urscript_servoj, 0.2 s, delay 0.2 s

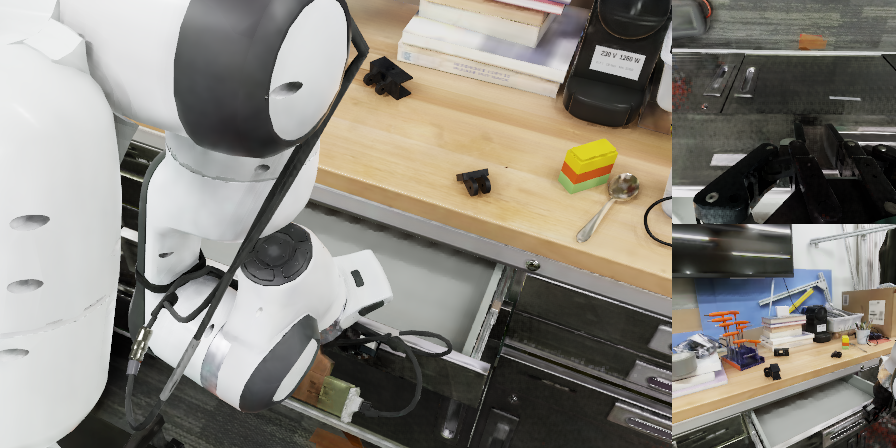R joints -6 22 4 -163 3 208 -9, 422 -15 228, 36 -1 -93, -5 100 -3, 19. Camera -32 -257 1012, 60 33 -73, 48 -88 0
servoj([-0.1101, 0.3906, 0.0757, -2.8427, 0.0522, 3.6281, -0.1583])
rq_move(196)

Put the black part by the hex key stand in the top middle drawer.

servoj([-0.1034, 0.3714, 0.0699, -2.8762, 0.0631, 3.6059, -0.1674])
rq_move(116)
